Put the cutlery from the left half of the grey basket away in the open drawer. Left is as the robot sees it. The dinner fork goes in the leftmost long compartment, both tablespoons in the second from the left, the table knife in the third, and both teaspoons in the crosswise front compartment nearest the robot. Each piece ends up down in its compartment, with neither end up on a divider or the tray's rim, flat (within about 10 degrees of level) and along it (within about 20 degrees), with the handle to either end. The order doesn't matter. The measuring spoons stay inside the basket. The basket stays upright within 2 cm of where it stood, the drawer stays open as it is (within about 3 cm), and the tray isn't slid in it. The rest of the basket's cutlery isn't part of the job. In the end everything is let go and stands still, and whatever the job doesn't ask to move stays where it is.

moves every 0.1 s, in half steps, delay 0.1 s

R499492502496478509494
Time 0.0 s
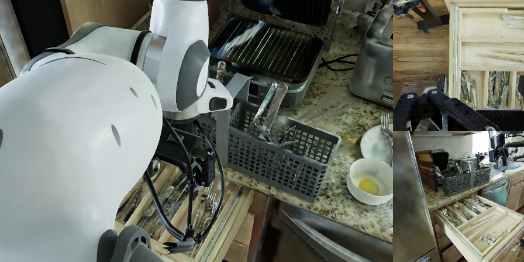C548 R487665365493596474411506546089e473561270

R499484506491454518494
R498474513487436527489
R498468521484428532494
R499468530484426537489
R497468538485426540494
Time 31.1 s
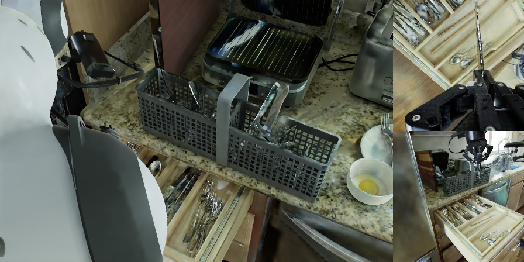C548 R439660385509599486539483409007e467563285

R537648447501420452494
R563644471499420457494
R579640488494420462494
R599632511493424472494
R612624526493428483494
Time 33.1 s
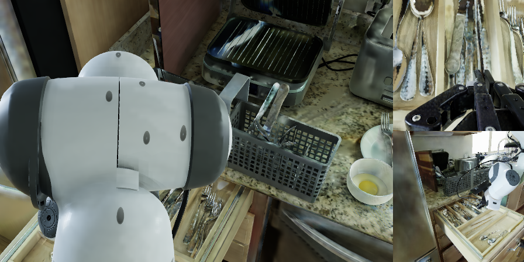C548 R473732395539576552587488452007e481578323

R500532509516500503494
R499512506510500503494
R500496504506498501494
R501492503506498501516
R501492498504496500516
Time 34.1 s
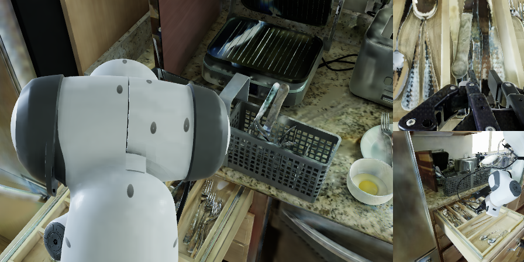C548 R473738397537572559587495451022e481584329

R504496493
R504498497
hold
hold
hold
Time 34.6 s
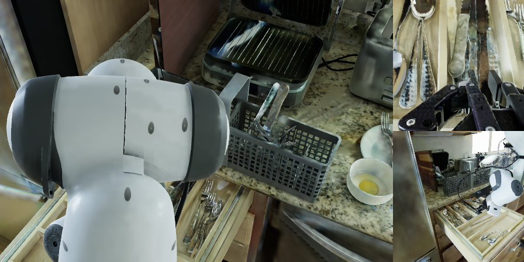C548 R473736396538571559587494451022e480582327

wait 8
R499464502500504500500
R501426503501506503500
R501384507507518508500
R500352509512526512500
R502332514522540519500
R504324520526550524500
R504326529532558529505
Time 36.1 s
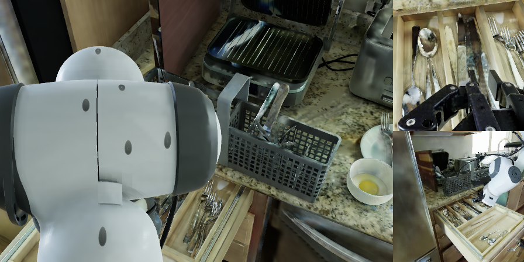C548 R474717401542569559578505438022e477573315

R502332537535562533505
R498340550538562536506
R493348565536560540500
R488358583534558545500
R484366597530556548500
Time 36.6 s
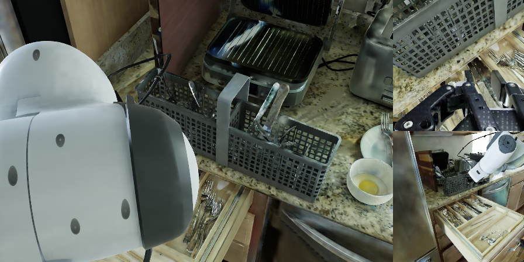C548 R475687411551565556545535418029e473565297

R482382609526554553500
R485394617521552557500
R492414621514552562500
R492432625508550566500
R493454624502546568500
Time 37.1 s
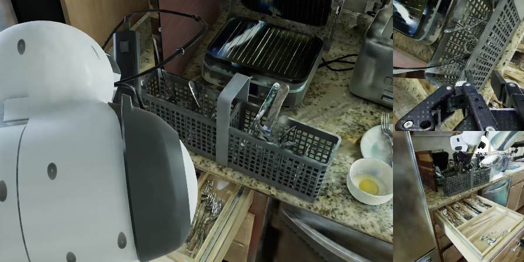C548 R473663429547572551498558419029e473564295

R494470622499546571500
R495484615496546572500
R496492609494546571500
R498498604491548569500
R498502599489548568500
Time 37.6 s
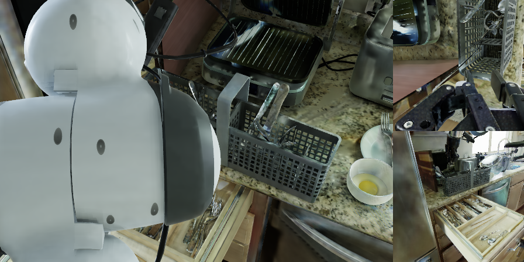C548 R474655446527587541448549430029e477569307

R500506596485550568500
R501508594485552568500
R502510592480554568500
R502512592480554568500
R496508572484536550500
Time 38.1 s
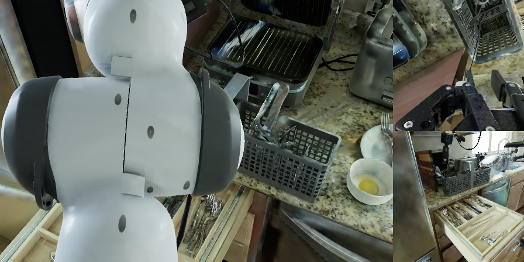C548 R477656459503596528414517452029e484577321

R490506553490520533500
R483502534495508520500
R477498520497502514500
R478494514498500513500
R480494508499498511500
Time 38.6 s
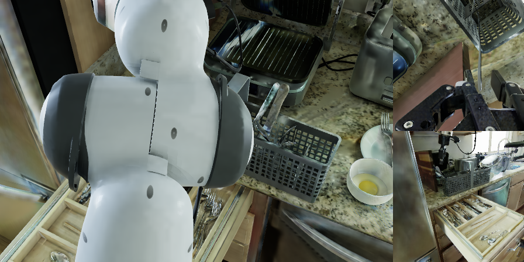C548 R478657466493597524407502463029e487585330

R488498507498498508500
R495502506499498506500
R498504504
hold
hold
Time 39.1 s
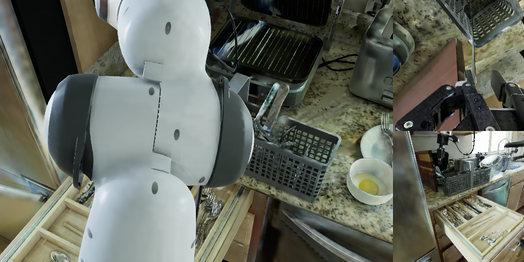C548 R476657467488596524407497464029e488587331

hold
hold
hold
hold
hold
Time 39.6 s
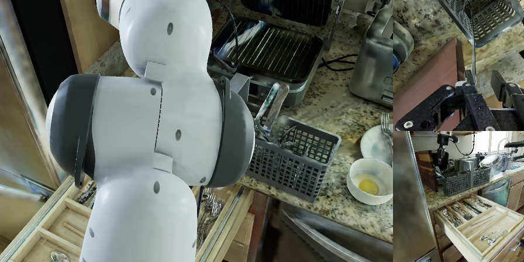C548 R476657467488596524407497463029e488587332

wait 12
R500514500
R498526504
R496550513
R494570522
R493574528
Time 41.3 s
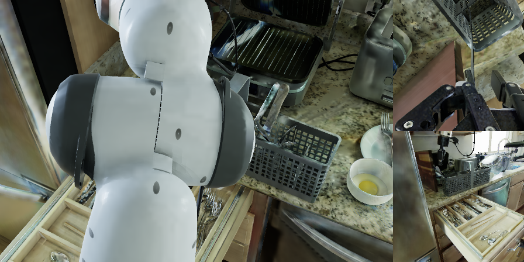C548 R475660466488597523407497462029e488587332

R493574532
R494558530
R495544529
R496528527504500495500
R498518523504500495500
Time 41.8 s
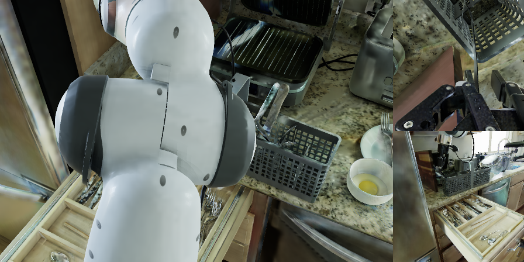C548 R474670468486596522407495463029e489590334

R498512521503500495500
R501510521503500495500
R501510521503500495495
R501510521503500495495
R501508521503500495500
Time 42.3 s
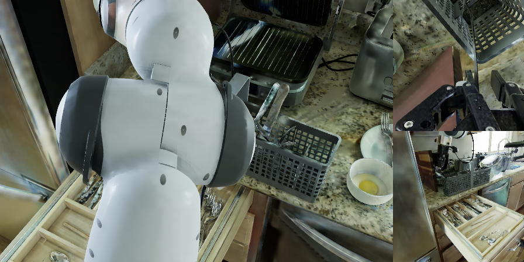C548 R474671468486596522407495463026e489591335

R498508521504500495500
R499504520
R500502513
R503500508
R503498504
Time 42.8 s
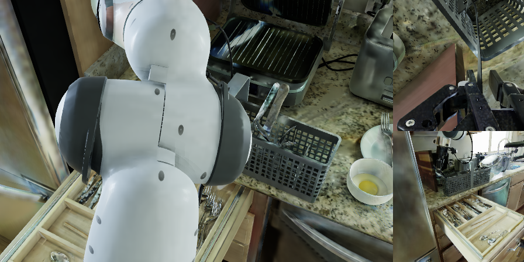C548 R474673471488596524408498462024e488592336

hold
hold
R499498497498500499476
R498500495498500499476
R498500495498500499479
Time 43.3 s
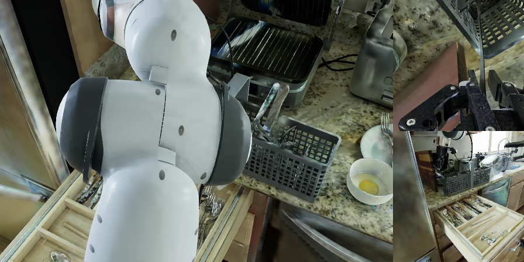C548 R474672472488596524407498463017e488593337

R500500496498500499489
R500500496
R500500496
R500500496
R500500496
R500500496
R500500496
hold
R509486482508504506496
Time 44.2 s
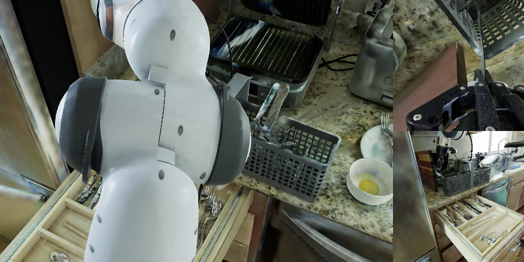C548 R474672471488596524407498463004e488592336

R516472468519508511496
R518458458531514518496
R516448448538516523496
R513446437540516522496
R507444435543516521496
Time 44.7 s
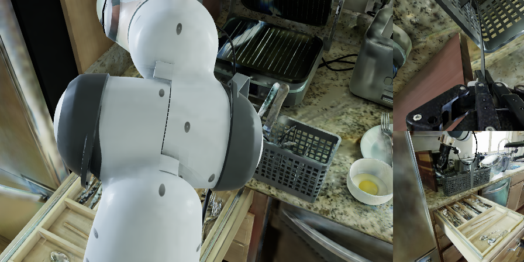C548 R477668471483591538405495469004e490586330

R502438436542514518496
R500432440541514516496
R496414449537510511496
R495402455534506508496
R490384462530498503496
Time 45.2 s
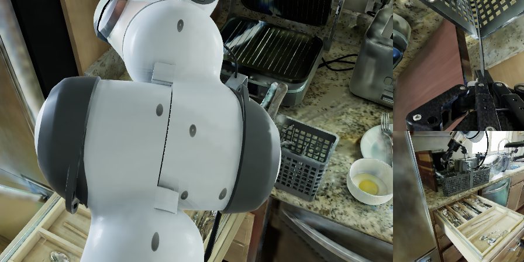C548 R478657464475577559404488475005e491575316

R490376462527490500496
R484366461523478494496
R478364458520468490496
R488404465514476489496
R498442477509486491496
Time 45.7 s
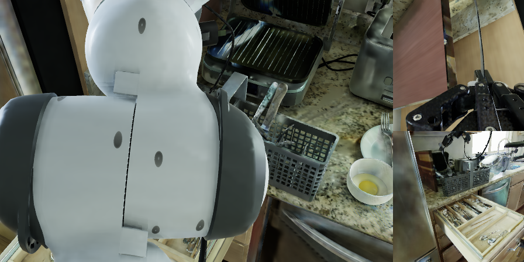C548 R472633460466566567408490463004e486568305

R505482485505494494496
R508502488
R511508492
R512506493
R511506492
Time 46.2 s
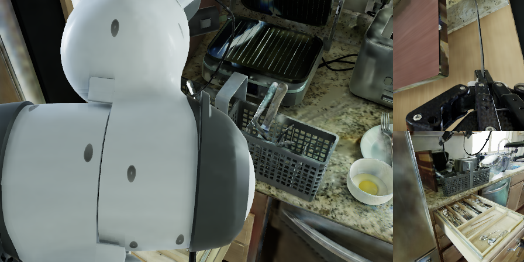C548 R471627459465566567409493458004e483567302

R507504495
R503502495
hold
hold
hold
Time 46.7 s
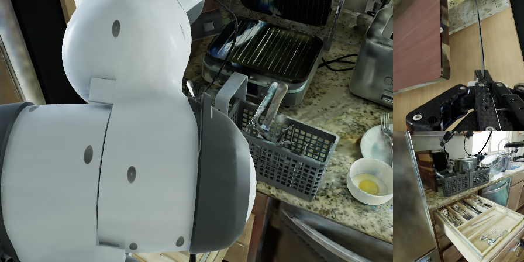C548 R472628458464565567410494458004e483567301

hold
hold
hold
hold
hold
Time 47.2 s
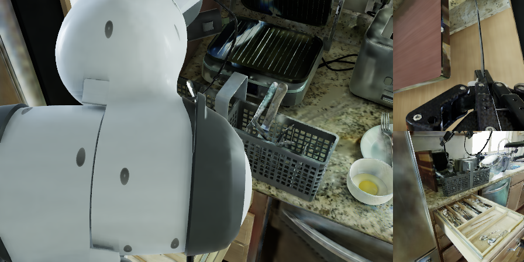C548 R472628458466566567409495458004e482566300

hold
R469504463490476502496
R438510423479452503496
R417512393475430506496
R412504379474420507496
R415502378479416512496
